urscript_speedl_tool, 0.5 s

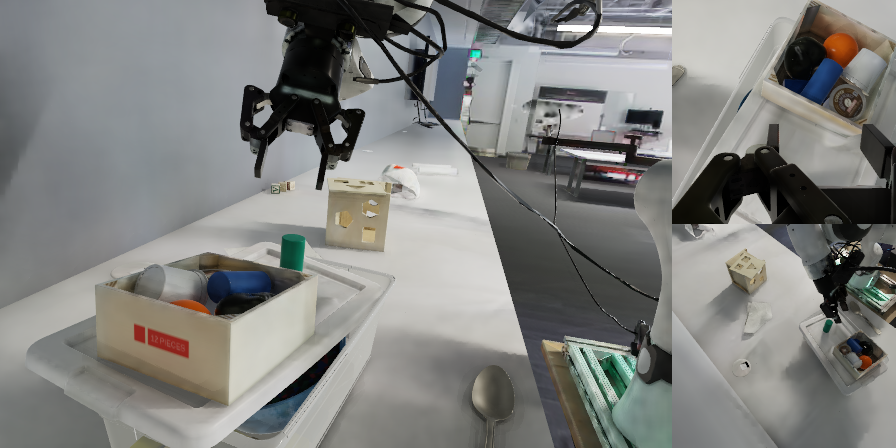R -44 86 454, -9 76 -65, -99 -13 -2, 63. Camera 341, 2 29 96, 100 -7 0

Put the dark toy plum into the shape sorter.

speedl(in_tool([0.051, 0.024, 0.050, 0.30, -0.32, -0.53]), a=5)
rq_move(51)
